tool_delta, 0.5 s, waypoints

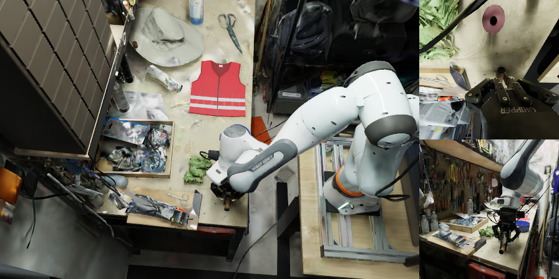R 64 1250 384, -4 93 -37, 99 0 -10, 19. Camera 1265, 0 89 46, 100 0 0

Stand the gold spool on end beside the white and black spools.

R493502475499506498482
